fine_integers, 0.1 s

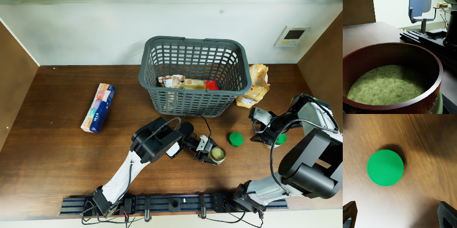R 271 -355 111, 17 38 -91, 91 -42 -1, 86. L 179 -194 47, -49 -87 -5, -87 49 2, 63. Camera -18 27 802, 48 -2 -88, -2 -100 2
27054,-35466,11131,-24176,-15348,-5147,8564,17851,-19409,4691,8637,-14410,7892,6278

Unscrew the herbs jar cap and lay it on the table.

26610,-39286,12444,-24677,-14739,-5246,8574,16790,-22879,5009,8742,-14344,8096,4471
